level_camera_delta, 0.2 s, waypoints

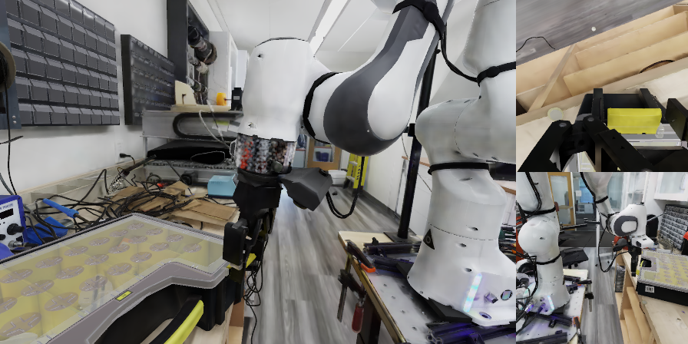R -6 235 369, -9 100 3, -41 -1 -91, 65. Camera 337, 1 20 98, 100 -5 0

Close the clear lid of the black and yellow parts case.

R503497500501500500501
